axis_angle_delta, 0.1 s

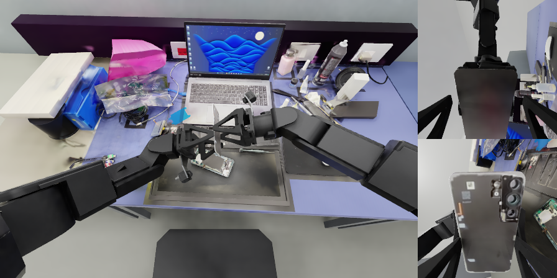R 491 -5 186, 2 95 -31, 16 -31 -94, 65. L 471 12 175, -1 -95 31, 16 -31 -94, 89. Base. Camera 218 27 617, 50 0 -86, 0 -100 0

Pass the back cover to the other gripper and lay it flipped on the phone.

right position: 0.0 0.0 0.0; rotation: -0.62 0.78 0.08 0.2; gripper: 6.2
left position: 0.1 -0.1 0.1; rotation: -0.49 0.34 -0.80 0.1; gripper: 9.0
base: 0.0 0.0 0.0
